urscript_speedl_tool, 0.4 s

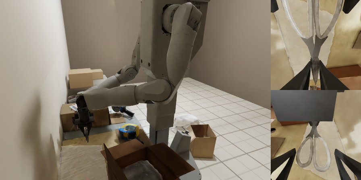R -329 577 904, 33 38 -87, -94 1 -35, 89. L -287 568 808, 3 100 -6, 93 0 36, 19. Base. Camera 745, 0 34 94, 100 0 0

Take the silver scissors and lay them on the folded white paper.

speedl(in_tool([0.002, -0.001, 0.006, 0.01, 0.00, 0.00]), a=5) # right
rq_move(0) # right
speedl(in_tool([0.000, 0.000, 0.000, 0.00, 0.00, 0.00]), a=5) # left
rq_move(255) # left
set_base([0.000, 0.000, 0.000])
